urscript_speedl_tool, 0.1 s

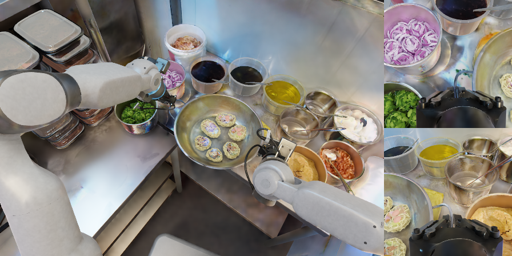R 291 761 375, 31 70 65, 89 3 -46, 7. L -78 764 564, 22 92 34, 89 -4 -46, 6. Camera 881, 0 86 51, 100 0 0

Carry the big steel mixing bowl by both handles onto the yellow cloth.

speedl(in_tool([0.035, 0.011, 0.058, 0.00, 0.00, 0.00]), a=5) # right
rq_move(255) # right
speedl(in_tool([0.055, 0.008, 0.042, 0.06, -0.02, 0.02]), a=5) # left
rq_move(255) # left
